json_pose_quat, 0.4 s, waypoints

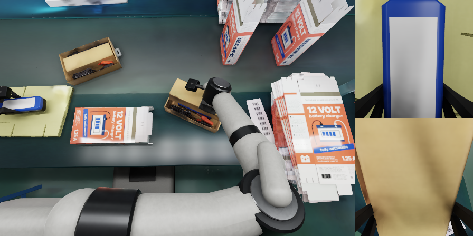R 378 -414 127, 3 -2 -100, 90 -43 3, 79. L 388 423 94, 4 -36 -93, -99 -10 0, 64. Camera 130 -278 788, 26 0 -96, -1 -100 -1
{"right": {"position": [0.378, -0.414, 0.127], "rotation": [0.016, 0.845, 0.534, 0.006], "gripper": 0.079}, "left": {"position": [0.388, 0.423, 0.094], "rotation": [0.121, 0.730, -0.659, 0.136], "gripper": 0.064}}

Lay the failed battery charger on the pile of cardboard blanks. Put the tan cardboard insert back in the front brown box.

{"right": {"position": [0.378, -0.414, 0.119], "rotation": [0.015, 0.843, 0.537, 0.009], "gripper": 0.070}, "left": {"position": [0.386, 0.421, 0.087], "rotation": [0.123, 0.732, -0.656, 0.134], "gripper": 0.052}}
